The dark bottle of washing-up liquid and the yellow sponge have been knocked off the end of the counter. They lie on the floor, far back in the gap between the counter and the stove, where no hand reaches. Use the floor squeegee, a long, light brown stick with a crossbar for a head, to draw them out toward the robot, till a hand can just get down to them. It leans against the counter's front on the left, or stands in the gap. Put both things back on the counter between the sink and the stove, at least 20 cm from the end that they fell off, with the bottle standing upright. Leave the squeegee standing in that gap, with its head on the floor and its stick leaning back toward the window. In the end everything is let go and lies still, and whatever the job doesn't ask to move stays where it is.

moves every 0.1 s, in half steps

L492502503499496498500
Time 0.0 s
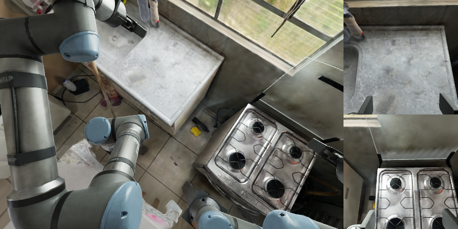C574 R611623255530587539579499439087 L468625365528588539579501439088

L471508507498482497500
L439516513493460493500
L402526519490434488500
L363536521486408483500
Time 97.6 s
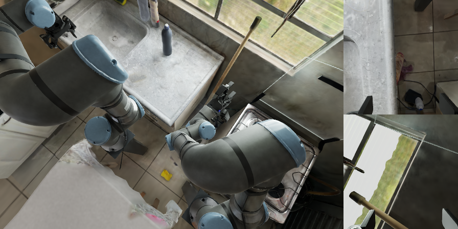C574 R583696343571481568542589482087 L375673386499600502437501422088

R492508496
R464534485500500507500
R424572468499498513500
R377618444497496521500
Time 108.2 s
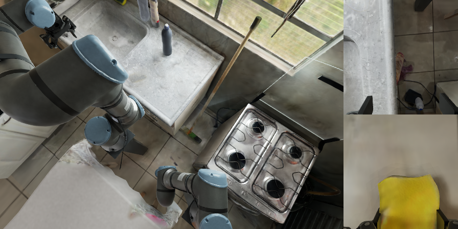C574 R488949216517598487442500419067 L375673386499600502437501422088

R499458503
R499470503
R501480502
R500490500
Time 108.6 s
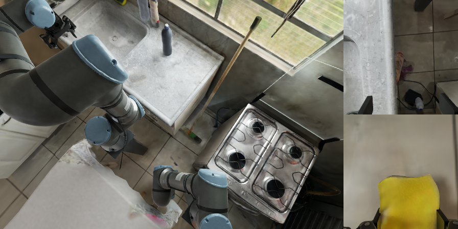C574 R488945216517598487442500419067 L375673386499600502437501422088

R500494500
hold
hold
hold
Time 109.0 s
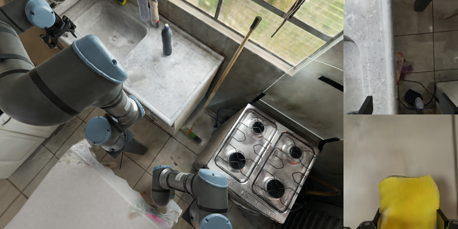C574 R488944216517598488442500419067 L375673386499600502437501422088

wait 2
R500498500
R501488504498506497490
R501474509496512493490
R503454515492522488490
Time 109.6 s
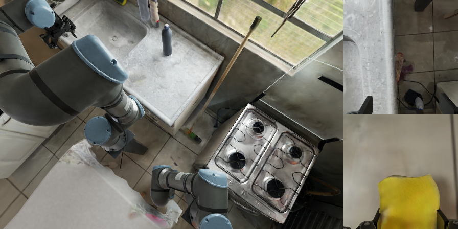C574 R488943217518597487440500420068 L375673386499600502437501422088

R507430522488530482490
R513402527483538478490
R520372535478546474490
R529342536474554472490
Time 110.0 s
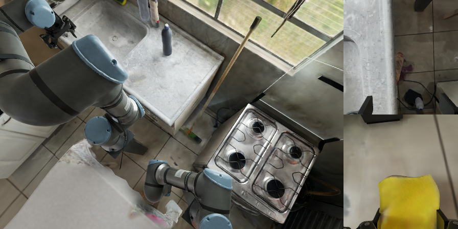C574 R489932220524595478429501429067 L375673386499600502437501422088

R540312539470560469490
R552282535467566469490
R564254532465570468490
R555304521472554475490
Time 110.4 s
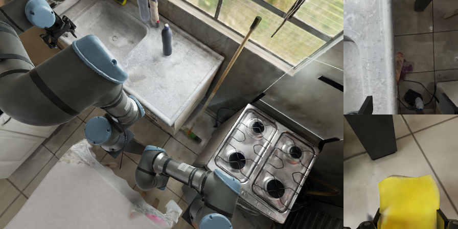C574 R493912224527588462415503447067 L375673386499600502437501422088

R562286514470556477490
R571270506467560479490
R582238497464566478490
R566288495470552484490
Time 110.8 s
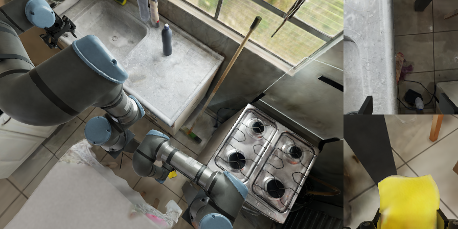C574 R502881226523578442404507471067 L375673386499600502437501422088

R571274484470554484490
R573268473468554485490
R578254463468558485490
R562306467473546489490
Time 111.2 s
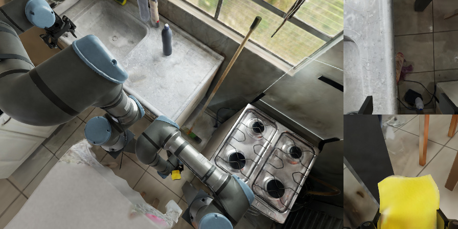C574 R511854223513569429401511492067 L375673386499600502437501422088

R560308460475546490490
R554320458477542491490
R550328455478540493490
R544346457481536493490
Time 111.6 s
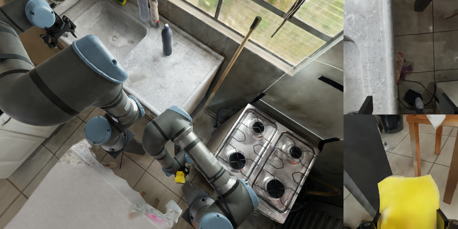C574 R518832219502561421402515509067 L375673386499600502437501422088

R533382466485528495490
R521422477489518498490
R513454487493510497490
R507478493496506498490
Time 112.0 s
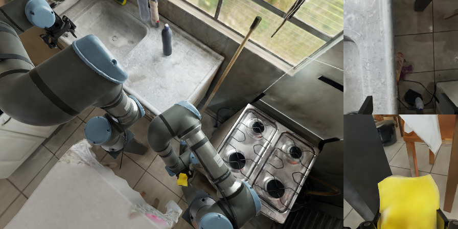C574 R521820215496557418403517517067 L375673386499600502437501422088

R502490496
R501496497
hold
hold
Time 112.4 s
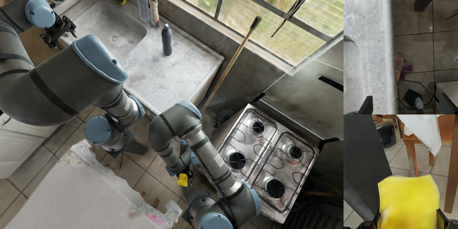C574 R521819215496557418403518518067 L375673386499600502437501422088

R499496506
R492486520502502503490
R483472543507504503490
R474452570512508507490
R468428597516510506490
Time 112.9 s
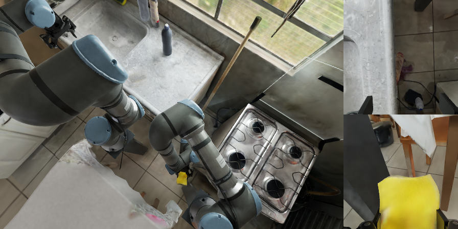C574 R519816219493558419403516520067 L375673386499600502437501422088

R464404624520514508490
R466378645525516510490
R470354658528520510490
R483330667533522510490
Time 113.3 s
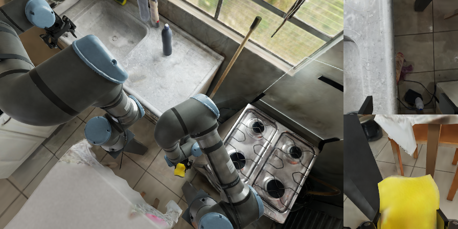C574 R515803236486565426404510528067 L375673386499600502437501422088

R496310668535524510490
R512292664537526509490
R515336622530520506490
R529328613530520506490
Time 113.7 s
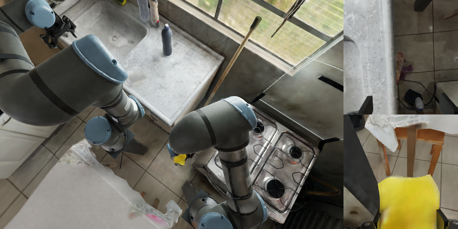C574 R515782253477573436407503537067 L375673386499600502437501422088

R543318601532522505490
R557300597537524505490
R569284586538528504490
R579282570540528502490
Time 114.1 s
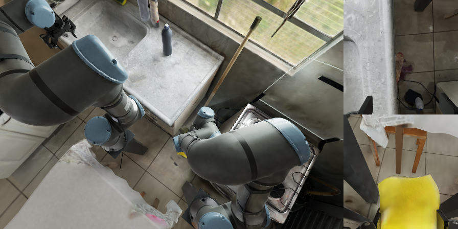C574 R521757267469582451412494547067 L375673386499600502437501422088

R586288551539528501490
R587300531539528501490
R586318515536526500490
R582338501533524500490
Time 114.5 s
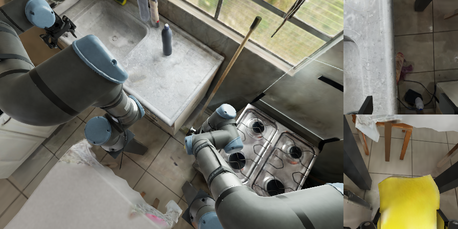C574 R531732272463588469418485555067 L375673386499600502437501422088

R573360490528522499490
R562384485525518498490
R549410484519514497490
R537436487513510498490
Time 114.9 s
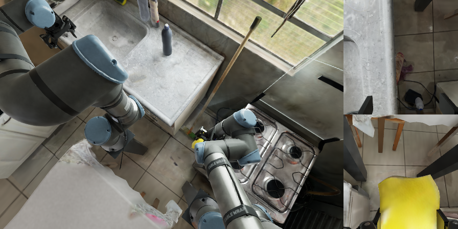C574 R539717270462591482423480560067 L375673386499600502437501422088

R523460492509506499490
R514478496504504499490
R508490497
R504496499
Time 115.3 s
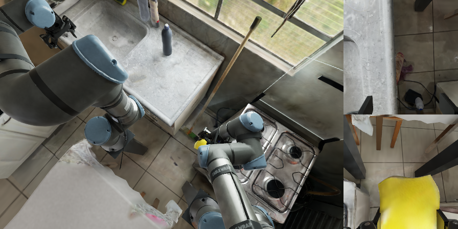C574 R541714270462591485424478561067 L375673386499600502437501422088

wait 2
R499498506
R497494521502498499490
R492488546501494497490
R486480576502492496490
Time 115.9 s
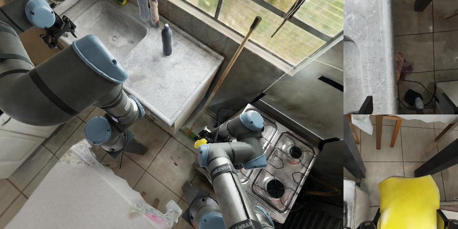C574 R541713271462591485424478561067 L375673386499600502437501422088

R479472607501488494490
R470466637501486494490
R462462664502482492490
R451460688501480490490
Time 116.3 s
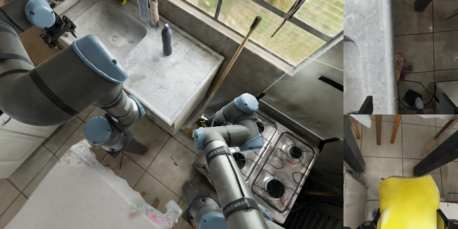C574 R538709286466592484420480557067 L375673386499600502437501422088

R440460707501478490490
R428462722502476489490
R416468730502474489490
R404474736501472487490
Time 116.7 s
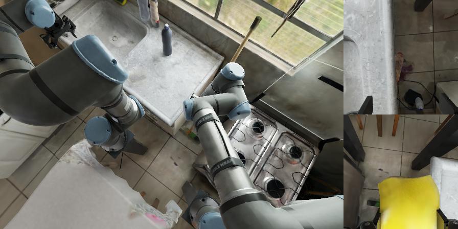C574 R530704312472594481414484549067 L375673386499600502437501422088

R392482736503472486490
R382490731503472486490
R372500723503470486490
R366508711503470486490
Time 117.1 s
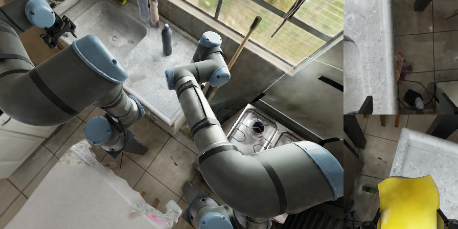C574 R519702337478595479409488539067 L375673386499600502437501422088

R360516695503470486490
R358526677503470486490
R360532659504472488490
R363538641504472488490
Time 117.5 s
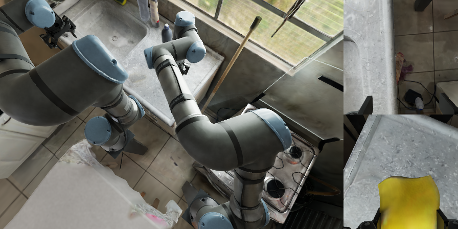C574 R503704360487597478404493528067 L375673386499600502437501422088

R368542620502474489490
R377544600503476491490
R389544583502478492490
R401540565502480492490
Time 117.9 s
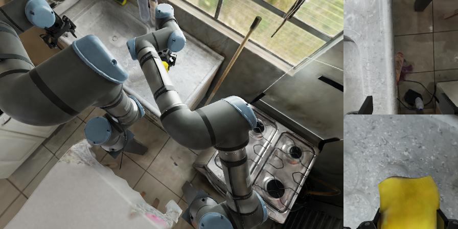C574 R486709376494597479401497517067 L375673386499600502437501422088

R418536549503484493490
R433532537501486494490
R452524525502490496490
R467518515501494497490
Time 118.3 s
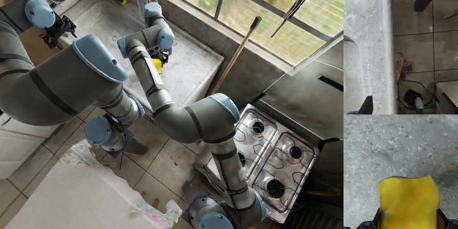C574 R478713381497598479401500511067 L375673386499600502437501422088

R479512509
R488508503
R491504501
R494504502
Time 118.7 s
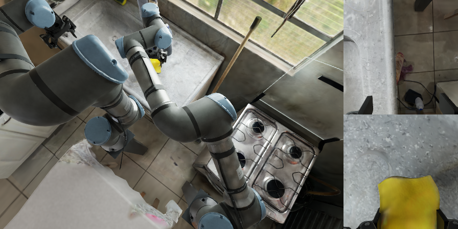C574 R477713381498598479401500510067 L375673386499600502437501422088

R496504501
R496504501
hold
hold
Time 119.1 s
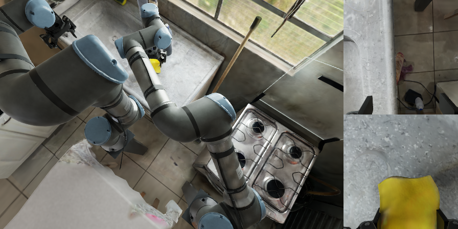C574 R476714382498598479400500510067 L375673386499600502437501422088

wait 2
R502510499
R502522499
R502534499
R502542499
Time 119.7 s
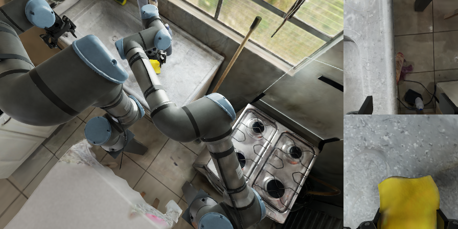C574 R476715382498598479400500510067 L375673386499600502437501422088

R502546499
R502550499
R502546499
R502546499
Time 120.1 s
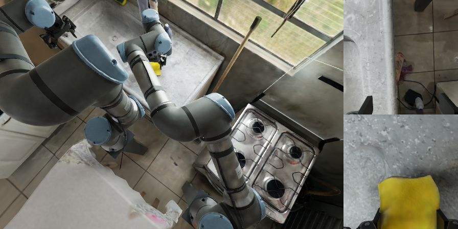C574 R476721382498598479400500510067 L375673386499600502437501422088

R503546498
R503536498500500500520
R503526498500500500520
R502516499500500500520
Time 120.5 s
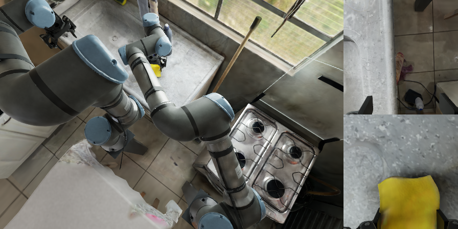C574 R476726382498598479400500510067 L375673386499600502437501422088

R502508499500500500520
R502506499500500500519
R502504499500500500505
hold
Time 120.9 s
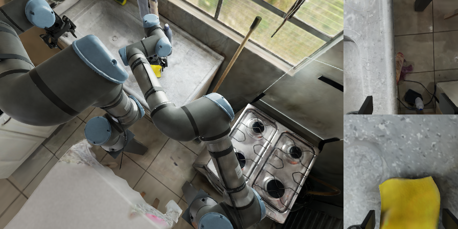C574 R476727381498598479400500510087 L375673386499600502437501422088

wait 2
R501496502
R501496502
R501496502
R501496502
R499484503
R499472503
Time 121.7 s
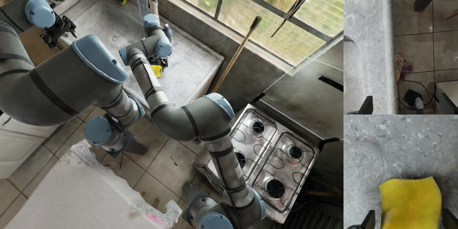C574 R476726381498598479400500510087 L375673386499600502437501422088

R501462504
R501454504
R499452506
R499452506
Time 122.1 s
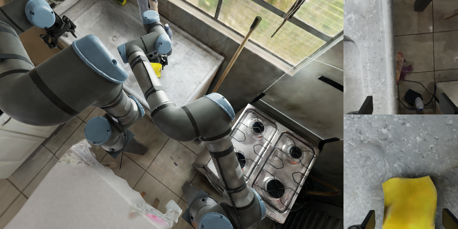C574 R477722382498598479400500510087 L375673386499600502437501422088

R499452506
R501452504
R501450504
R501450504
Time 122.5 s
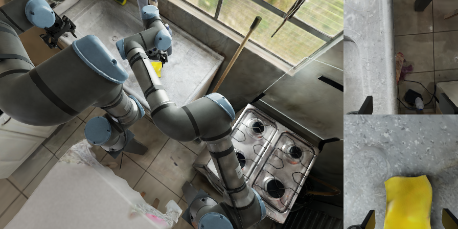C574 R477716383498598479400500510087 L375673386499600502437501422088

R499448506
R499450506
R501464504
R499478503
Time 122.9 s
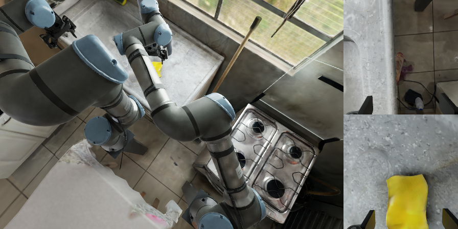C574 R477710383498598480400500510087 L375673386499600502437501422088

R501492502
hold
hold
R500504500
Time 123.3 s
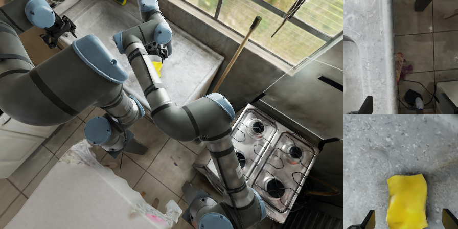C574 R477708383498598480400500510087 L375673386499600502437501422088

R499504498
R499504498
hold
hold
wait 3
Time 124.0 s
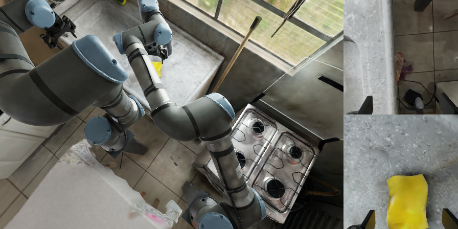C574 R477709383498598479400500510087 L375673386499600502437501422088

hold
hold
hold
hold
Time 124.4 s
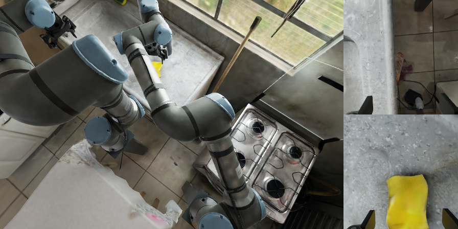C574 R477709383498598479400500510087 L375673386499600502437501422088

hold
hold
hold
hold
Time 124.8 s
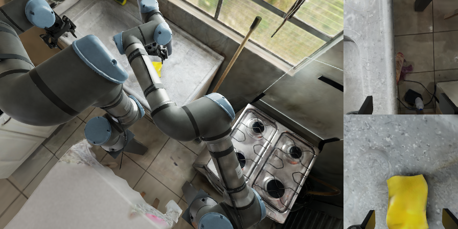C574 R477709383498598479400500510087 L375673386499600502437501422088

done
